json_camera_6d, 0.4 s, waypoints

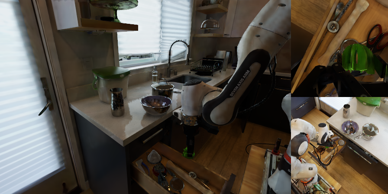R 213 259 680, 8 92 38, -24 39 -89, 56. Camera 417, 0 -93 -36
{"arm": {"position": [0.213, 0.259, 0.680], "rotation": [0.966, 0.021, -0.256, -0.244, 0.389, -0.888], "gripper": 0.056}}

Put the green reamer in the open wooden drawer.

{"arm": {"position": [0.234, 0.402, 0.687], "rotation": [0.950, 0.048, -0.310, -0.306, 0.363, -0.880], "gripper": 0.016}}
